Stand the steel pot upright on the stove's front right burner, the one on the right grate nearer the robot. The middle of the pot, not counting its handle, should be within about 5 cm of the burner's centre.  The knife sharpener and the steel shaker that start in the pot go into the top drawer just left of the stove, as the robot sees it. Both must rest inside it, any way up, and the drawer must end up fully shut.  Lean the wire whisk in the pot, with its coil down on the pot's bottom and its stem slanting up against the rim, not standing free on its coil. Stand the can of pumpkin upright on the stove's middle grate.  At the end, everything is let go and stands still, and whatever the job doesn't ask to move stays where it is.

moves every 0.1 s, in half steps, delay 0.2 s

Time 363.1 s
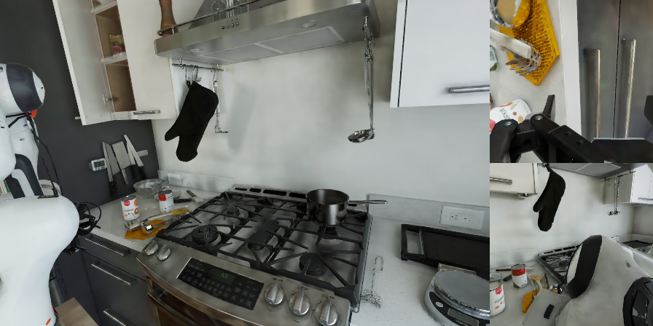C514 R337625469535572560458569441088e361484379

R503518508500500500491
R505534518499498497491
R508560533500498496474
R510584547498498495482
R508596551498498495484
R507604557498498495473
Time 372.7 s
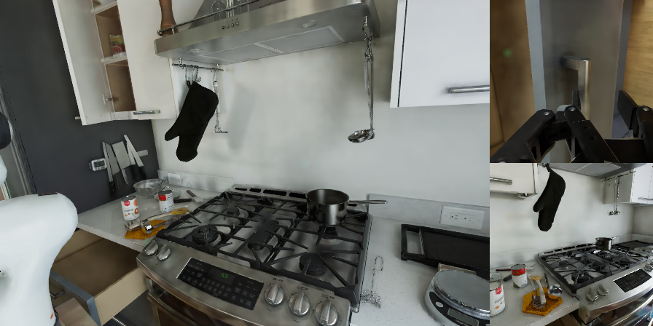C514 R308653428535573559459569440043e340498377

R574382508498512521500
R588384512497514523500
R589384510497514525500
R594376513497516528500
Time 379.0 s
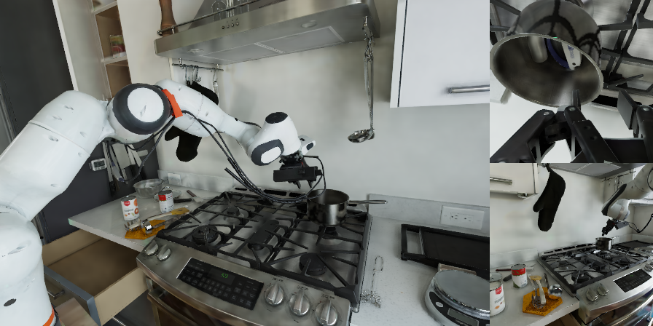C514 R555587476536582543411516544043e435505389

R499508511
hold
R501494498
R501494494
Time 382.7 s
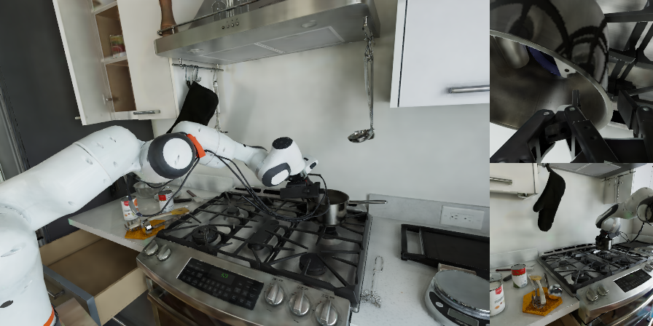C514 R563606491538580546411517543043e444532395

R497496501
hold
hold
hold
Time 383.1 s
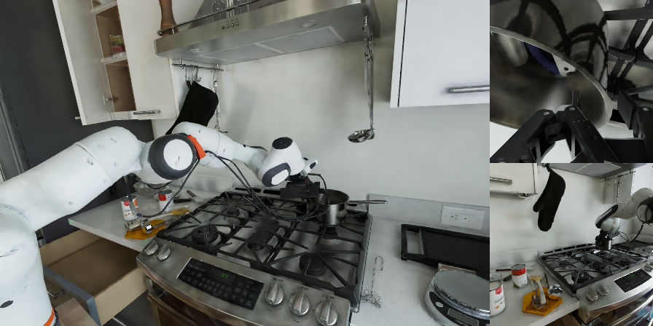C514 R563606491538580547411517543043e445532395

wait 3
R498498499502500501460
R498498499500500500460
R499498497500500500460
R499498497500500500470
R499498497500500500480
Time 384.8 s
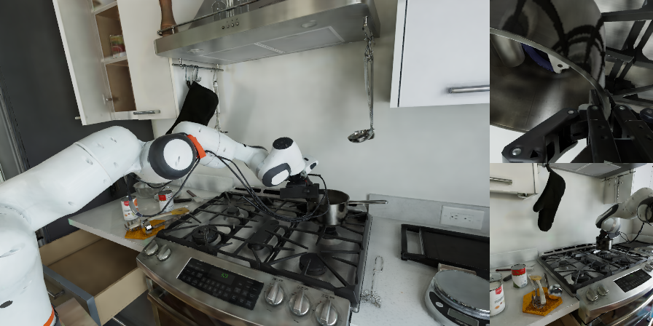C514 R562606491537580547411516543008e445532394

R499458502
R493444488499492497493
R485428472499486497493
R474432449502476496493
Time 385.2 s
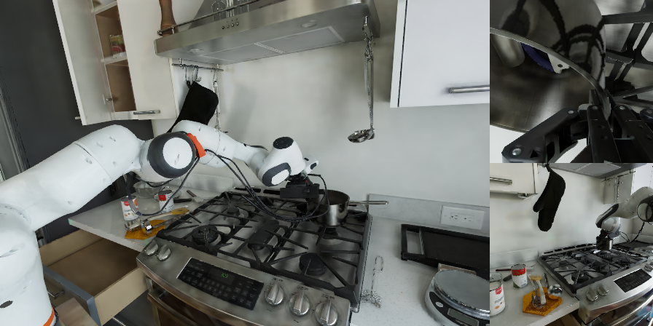C514 R562606490536581546411515543008e444529394

R462440432504470497493
R456452418504466497493
R453460410503464495493
R451462409503464495493
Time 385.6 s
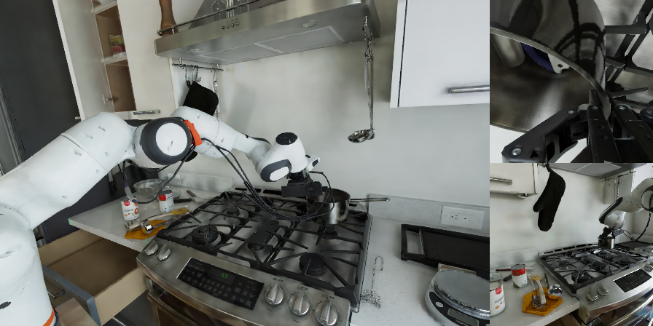C514 R558602481530581550406514532008e444518389

R451462409504464493493
R463462435504472493493
R463460435504472496493
R464460433504470496493
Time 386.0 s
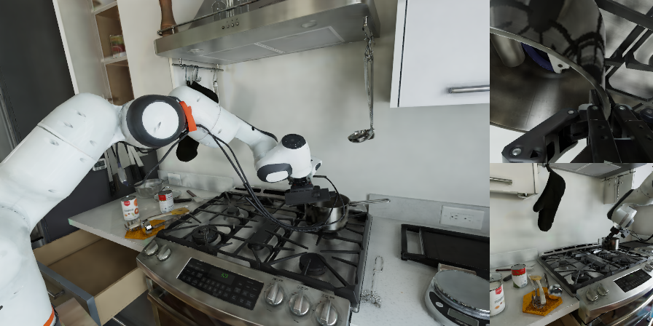C514 R552602468521581554402514516008e444506381

R463460426504468496493
R477460439505476494493
R478458436507476495493
R475458434507472495493
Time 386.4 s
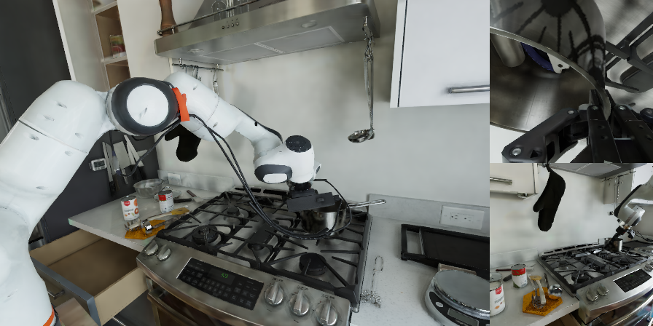C514 R545602456512582556401514500008e443497373

R471460428507468495493
R484460443507476495493
R484458438507476495493
R482458437507474495493
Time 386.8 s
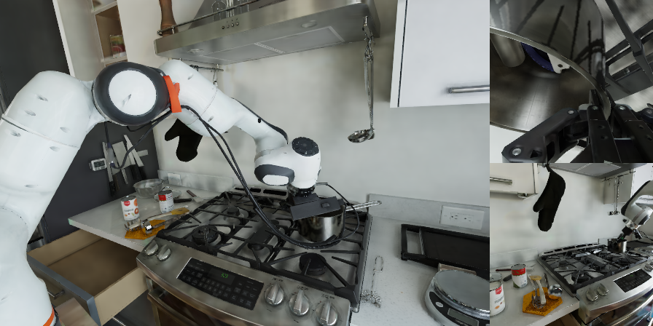C514 R540602446504582557402513487008e442493367

R475458429507470495493
R487458445507476495493
R486460437507476495493
R485460432505474494493
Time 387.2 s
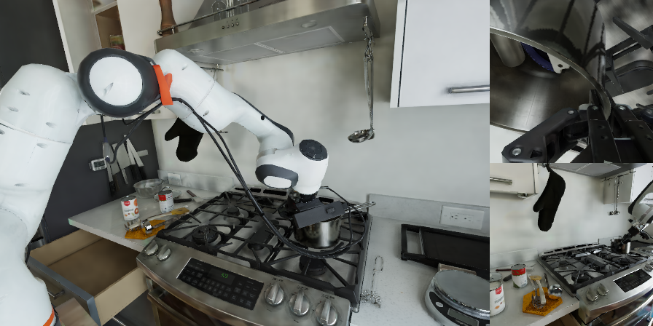C514 R534602436495581558404513474008e441489362

R481462426505470494493
R489462441505478494493
R494470445505480494493
R499476453505482494493
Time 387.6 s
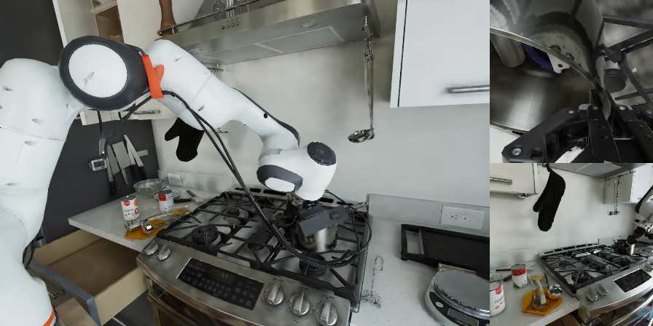C514 R528602425487581558409513461008e440486357

R500482460503484495493
R509490473503488495493
R516492486504494496493
R521494495504496496493
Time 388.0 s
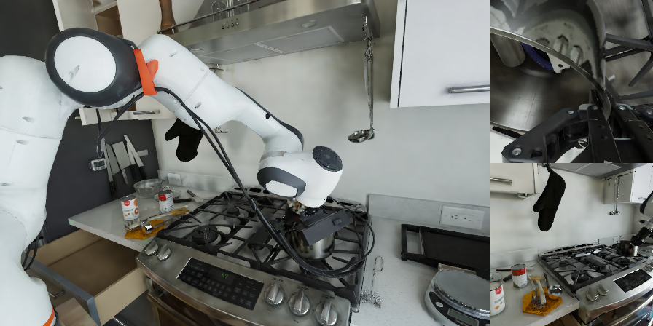C514 R525604419483581557412514454008e440485355

R525494499504498496493
R530492502504500496493
R534494503504500496493
R536496504505502494493
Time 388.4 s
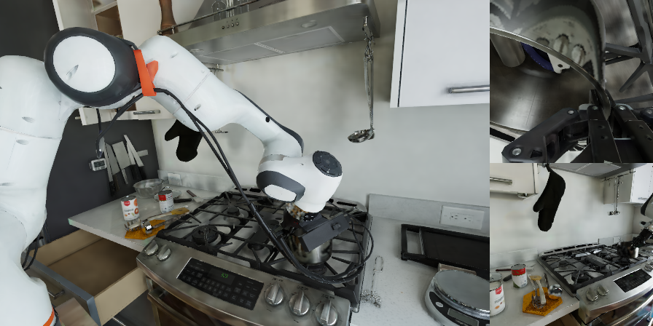C514 R523606418482581556413513453008e440485355

R538502505505502494493
R538502505504502496493
R538500505504504496493
R537500507504504496493
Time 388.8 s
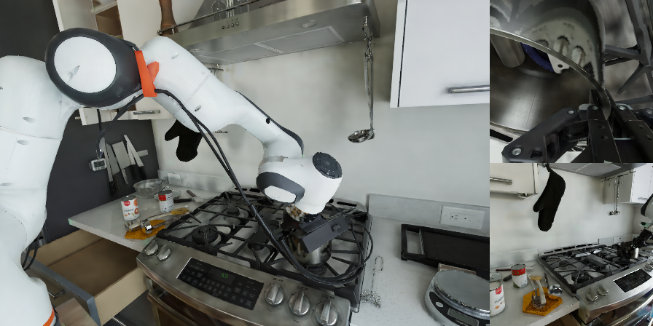C514 R523606418482581556413514452008e440485355

R537500507504504496493
R537500507504504496493
R537500507504504496493
R537500507504504496493
R533498505
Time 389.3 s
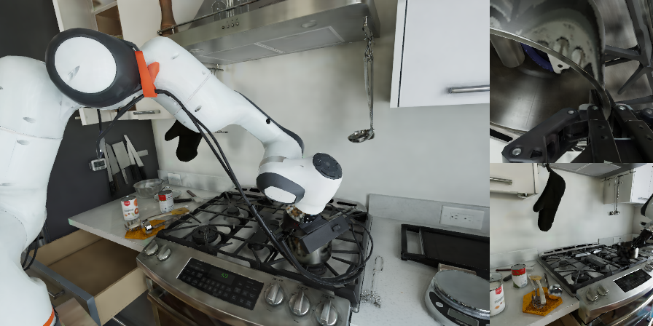C514 R524606418482580557413514452008e441486355

R525498503
R514498503
R505498503
hold
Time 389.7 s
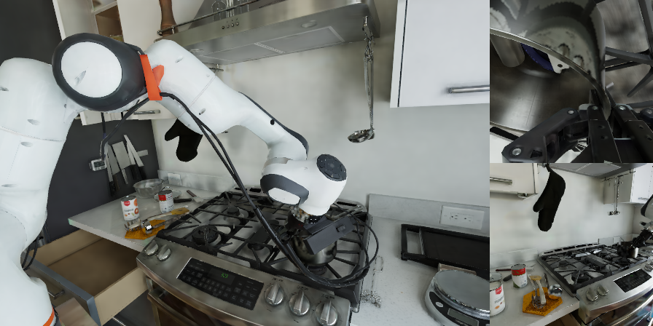C514 R528606419484580558413516454008e442487355

R496498500
R494498499
R494498499
R494498499
R494498499
R494498499
R494498499
R494498499
R494498499500500500537
R494498499500500500537
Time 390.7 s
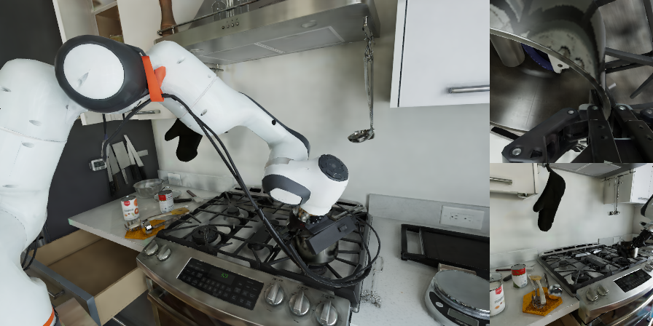C514 R529606419485580558413517454008e442488355

R494498499499500502536
R491504496498500504526
R489510495498500504517
R489512495497500505508
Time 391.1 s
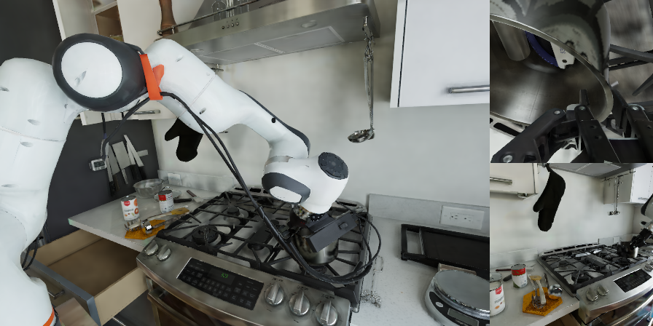C514 R529605419486579559413519454037e442487355

R491510496
R495508497
R499504497
R501504498
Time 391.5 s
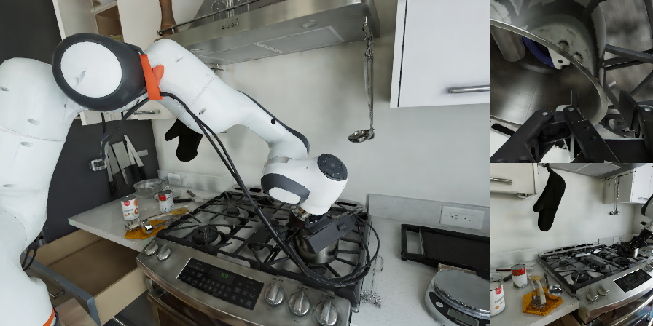C514 R528606419484579559413517454045e442487355

R504504497
R504504497
R503502499
R506486487
R511468478
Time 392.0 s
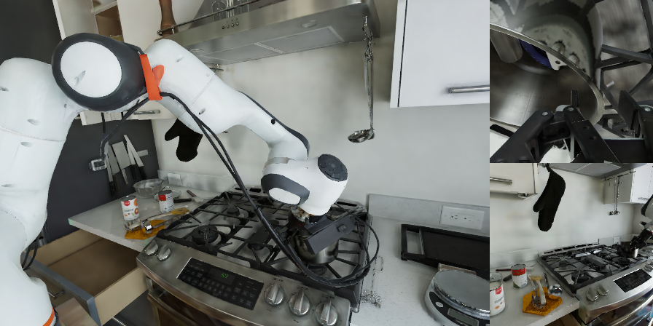C514 R528606418484580558413516454045e442487355

R520442468492500498500
R529418463485500495500
R534422486472498493500
R536434509462498490500
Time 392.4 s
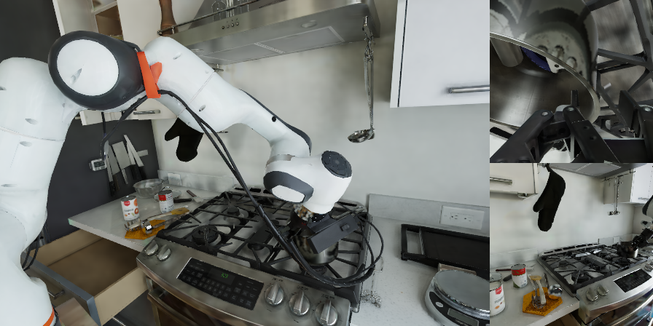C514 R531601413484583553413514452045e440486355

R535454533455498491500
R536470545452498489500
R539478544452498489500
R544484537455498491500
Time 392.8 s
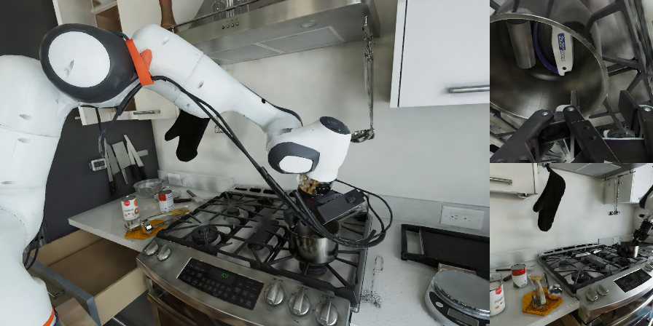C514 R534593415487592536414507449045e438485358

R542492528466498492500
R545496522471498495500
R542500519476500495500
R538498519478500496500
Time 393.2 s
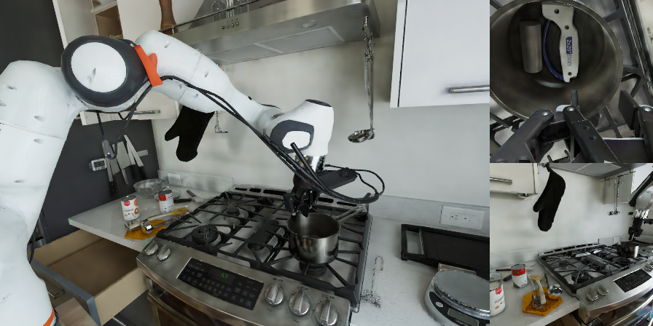C514 R537590419490598515415500447045e438487364

R534496521479500496500
R527498522486498497500
R527496522487498496500
R527496522487498496500
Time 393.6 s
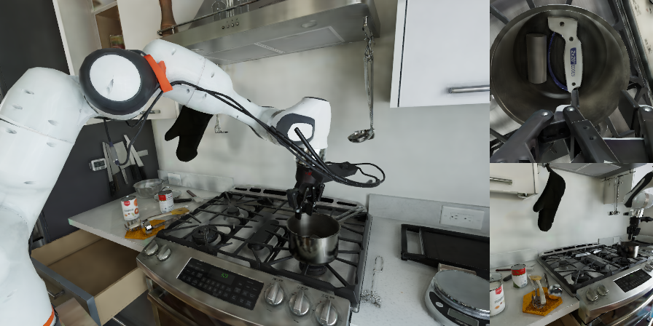C514 R540590420492600504415495447045e440491368

R526496520486498497500
R522498520490498497500
R518500518495500497500
R515502514
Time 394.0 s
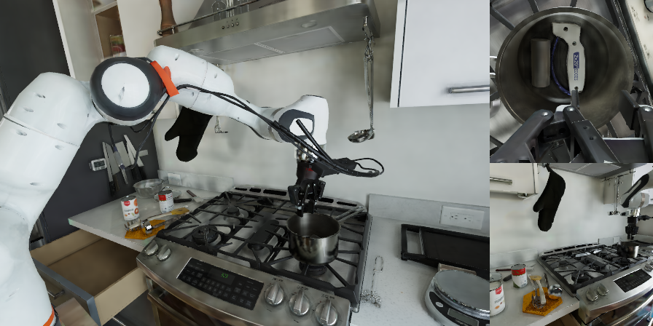C514 R542589421493600497416493447045e441494371

R513502511
R511500510
R510500512
R508502511
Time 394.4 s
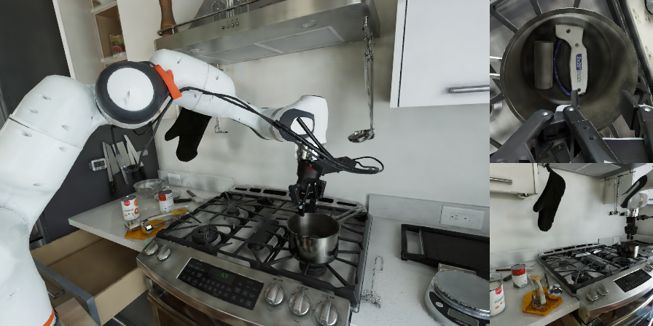C514 R543589422494600496415493447045e442496372

R505502509
R502502505
hold
hold
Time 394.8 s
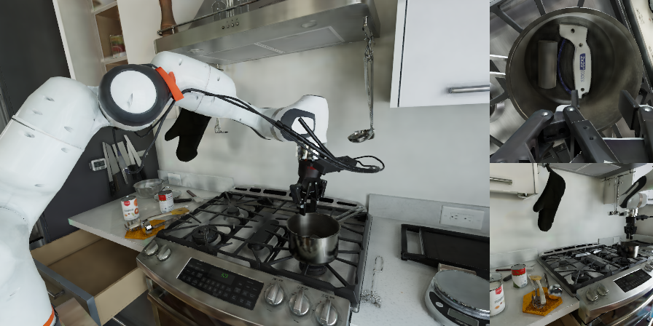C514 R544589423494600496416493447045e443497373

hold
hold
R499518497497496505500
R498538495496492509500
R502562492494488513500
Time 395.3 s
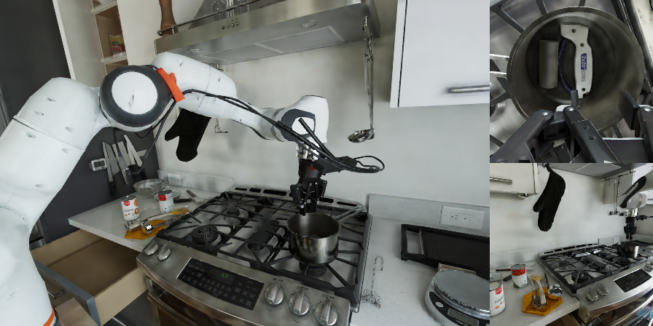C514 R544589423494600495416492447045e443498373

R508582493494486513500
R512588493496486509500
R513586495497488505500
R513580497501490503500
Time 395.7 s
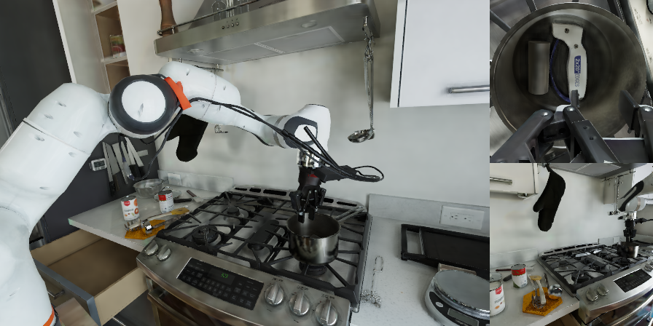C514 R542599422488599491418485445045e446503375

R513574500502492501500
R514572503505492498500
R515568505505494498500
R514554507508494497500
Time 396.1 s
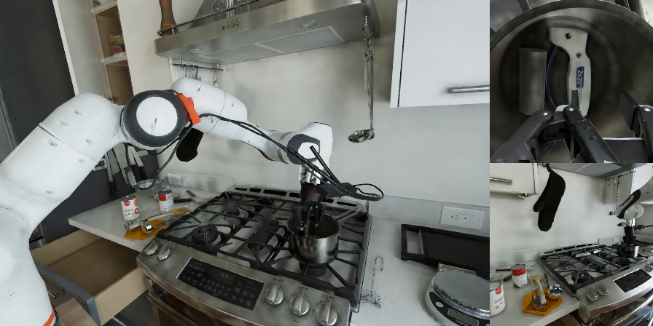C514 R542612421486598488419482445045e449509377

R512546508508494497500
R512538508508494497500
R509534509509494500500
R509532509509494500500
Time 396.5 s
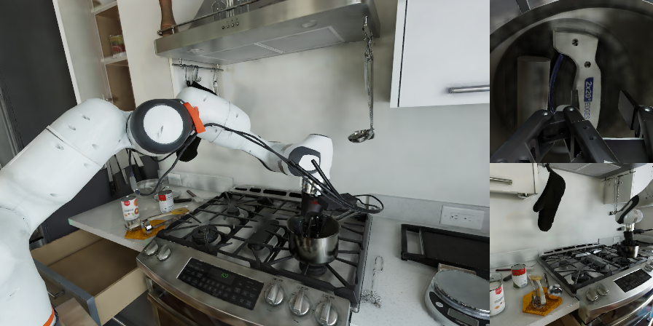C514 R543619420487598487419482445045e450512378

R508528511509494500500
R510526512510494498500
R510524512510494498500
R511524510510494498500
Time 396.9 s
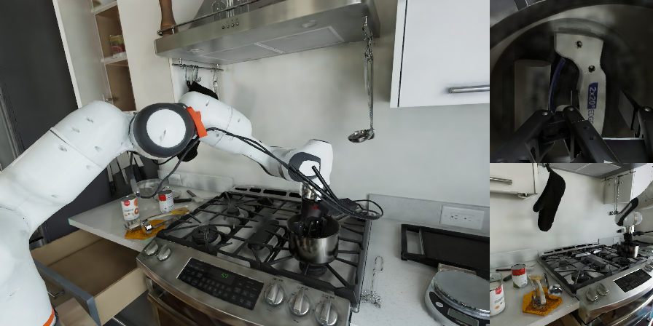C514 R543622420486598487419481444045e451514379

R509522509510494498500
R509516509509494500500
R507512508509496500500
R507510508509496500500
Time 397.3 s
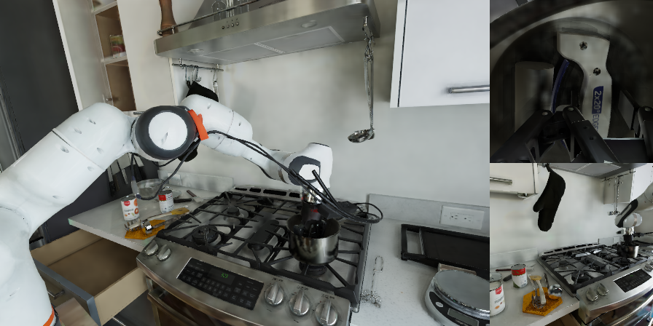C514 R543624420487598487419482444045e451515379

R507510508509496500500
R507510508509496500500
R507510508509494500500
R507510508507496499500
R504510506505496498500
R502510505
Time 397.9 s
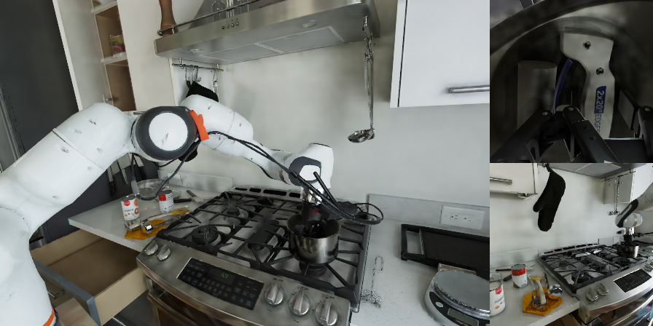C514 R544624421487599489420483443045e452515379

R501510503
R497508501
R496508500
R496508500
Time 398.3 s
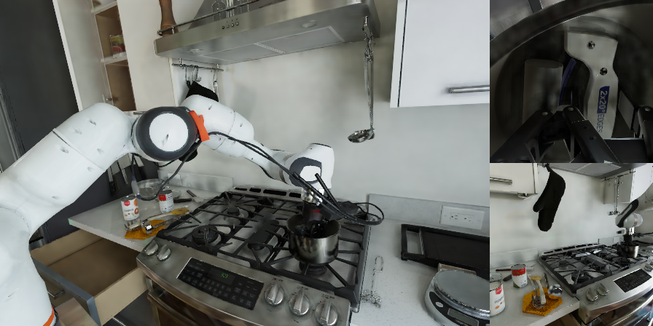C514 R544624421487599490420484442045e452515378

R496508498
R496508498
R495508497
R495508497
R495508497
R491506496500500500460
R487504494500500500460
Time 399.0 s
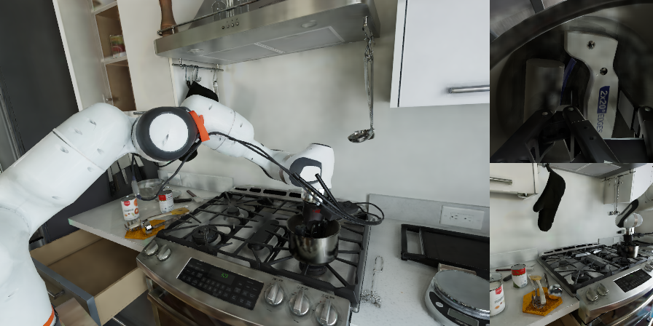C514 R545624422488599491420484442045e452515378

R487504491499500502460
R481504488498500504468
R478490485498500504470
R475476483498500504470
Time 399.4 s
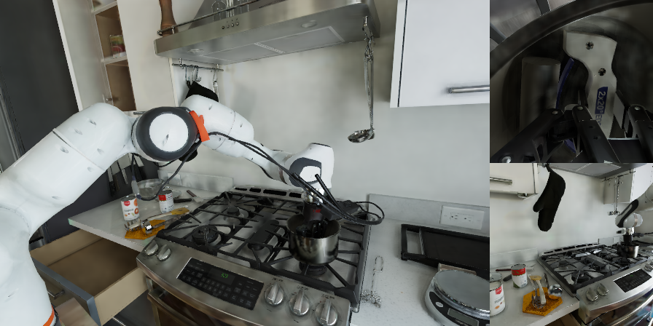C514 R546624422489599491420486441030e452515378

R475446483498500504470
R475416483
R478386487499500502490
R477364484500500500490
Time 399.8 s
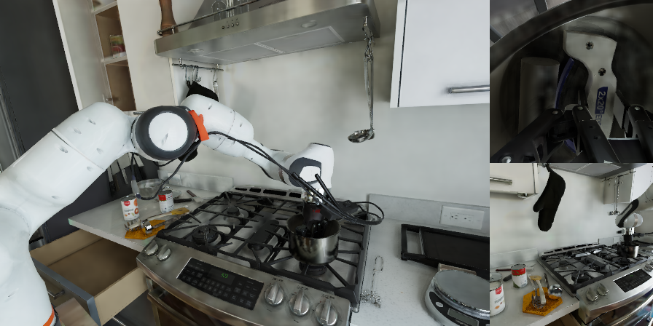C514 R545623422489599492420486441030e451513378

R476346481505500489490
R475336479511500478490
R461336472514500467490
R444338464518500460490
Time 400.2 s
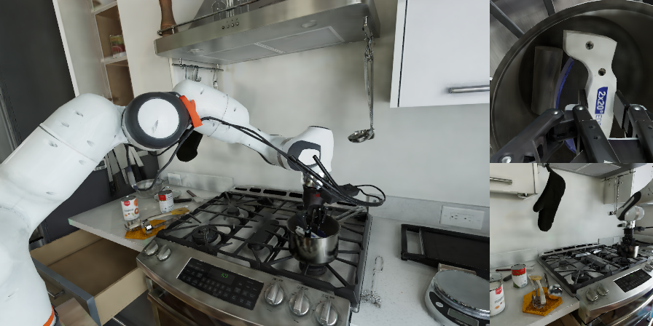C514 R548603424497600498419496441030e445501374

R435382461512500472490
R422406455509500478490
R421422452509500478490
R438446458506500483490
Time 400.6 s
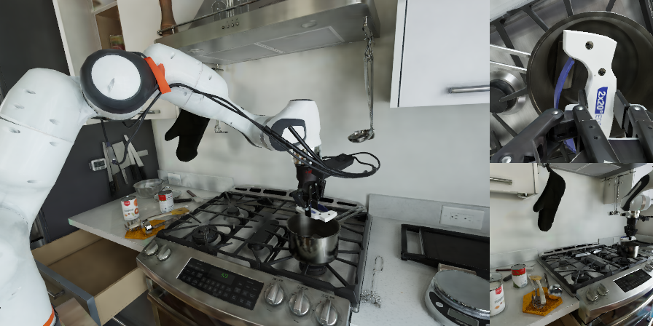C514 R545587423512599506420513442030e435488369

R447462463503502490490
R457474470
R469482476
R477486480
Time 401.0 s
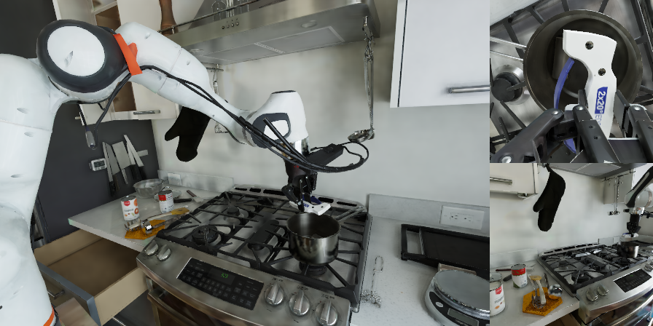C514 R540582420518598510421521442030e427480364

R481486484
R484484488
R487486491
R491490496
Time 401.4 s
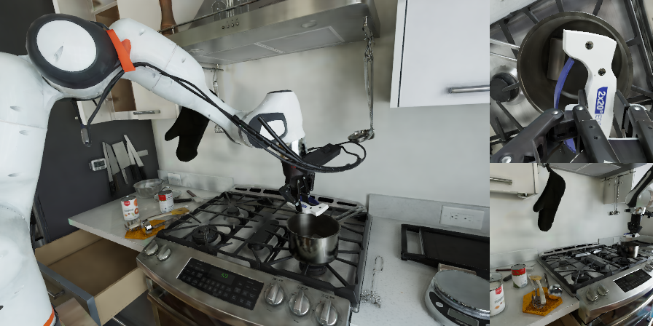C514 R539582418519598509421520442030e425478363

R496496498
hold
R504504500
R504504500
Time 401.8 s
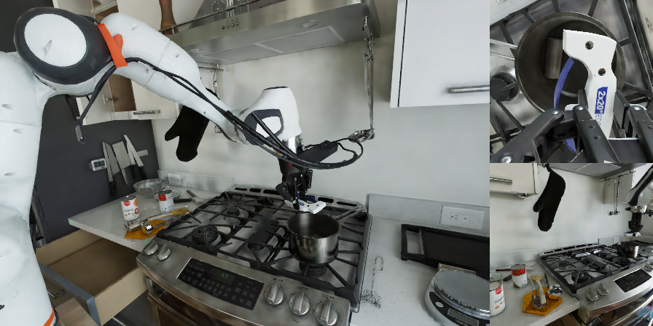C514 R537580418519598509421521443030e423477361

R505504503
R505504503
R505504503
R505504503
R505504503
R505502503
R505502503
R505500503
